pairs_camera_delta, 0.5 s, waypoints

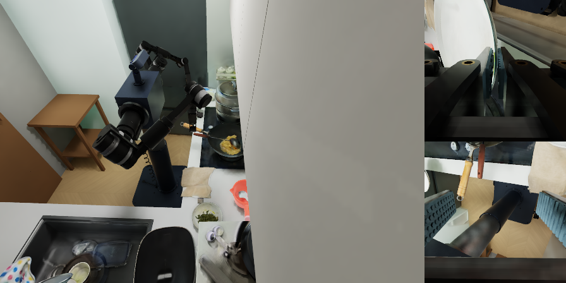R -108 -98 1152, -6 35 93, 3 94 -35, 82. L -192 -401 1862, 16 99 -1, -16 4 99, 5. Camera 1159, 0 -70 -72

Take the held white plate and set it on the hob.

R: position x=+0 y=+0 z=+0 rotation rx=+0.1 ry=-0.3 rz=-0.2 grip=+2 | L: position x=+65 y=+21 z=+61 rotation rx=-0.5 ry=-10.6 rz=-12.1 grip=-5
